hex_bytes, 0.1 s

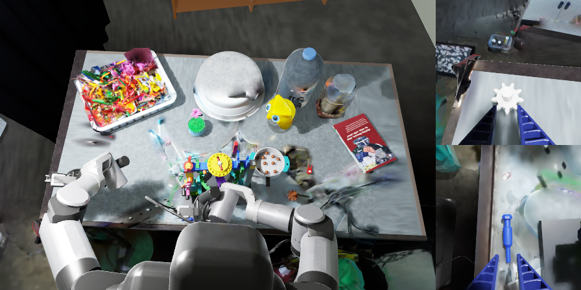R -63 1285 266, -44 90 1, -3 -3 100, 21. L -542 1231 348, -78 62 -7, -10 0 100, 25. Camera 1326, 2 91 40, 100 -2 0

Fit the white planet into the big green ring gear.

75B7ED77C7DE7EC8D8CBA7F7801886800800800C04
